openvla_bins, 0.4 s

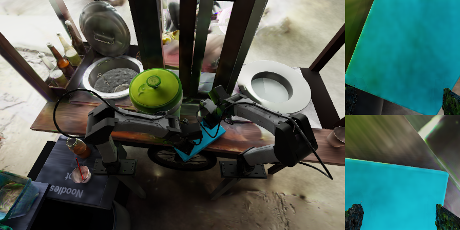R 191 32 901, -21 32 92, 75 -56 36, 69. L 45 147 849, 16 36 92, 85 42 -31, 81. Camera 855, -3 -55 -83

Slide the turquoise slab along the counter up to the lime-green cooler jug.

150 153 112 119 141 132 175 110 136 125 131 148 162 217
